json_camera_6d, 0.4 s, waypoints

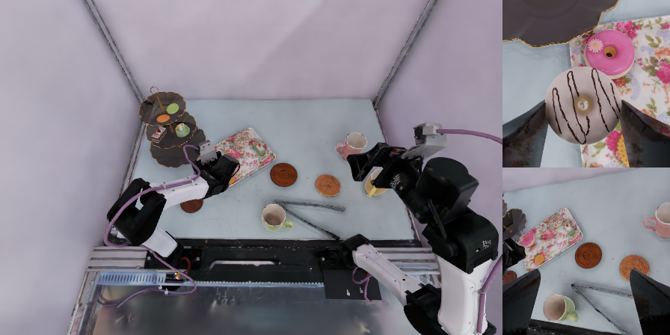R 281 -22 613, -19 -68 71, 95 5 30, 84. L -173 3 1010, -42 -44 79, 89 -38 26, 63. Camera 951, -2 -51 -86
{"right": {"position": [0.281, -0.022, 0.613], "rotation": [0.241, -0.732, -0.637, 0.952, 0.051, 0.302], "gripper": 0.084}, "left": {"position": [-0.173, 0.003, 1.010], "rotation": [-0.193, -0.813, -0.550, 0.887, -0.385, 0.257], "gripper": 0.063}}

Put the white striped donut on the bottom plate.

{"right": {"position": [0.281, -0.022, 0.613], "rotation": [0.241, -0.732, -0.637, 0.952, 0.050, 0.302], "gripper": 0.084}, "left": {"position": [-0.237, 0.008, 0.995], "rotation": [-0.166, -0.751, -0.639, 0.914, -0.361, 0.187], "gripper": 0.060}}
